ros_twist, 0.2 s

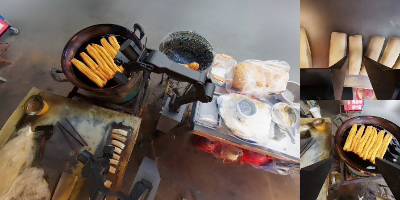R 353 -249 334, 77 -1 -63, -1 -100 0, 86. L 256 223 24, -2 0 -100, 22 -97 0, 32. Camera 63 31 875, 14 -31 -94, -92 -40 0

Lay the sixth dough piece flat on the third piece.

right_twist: {linear: {x: 0.000, y: 0.000, z: 0.000}, angular: {x: 0.00, y: 0.00, z: 0.00}}
right_gripper: {position: 0.086}
left_twist: {linear: {x: 0.002, y: 0.000, z: -0.032}, angular: {x: 0.00, y: 0.00, z: 0.00}}
left_gripper: {position: 0.031}
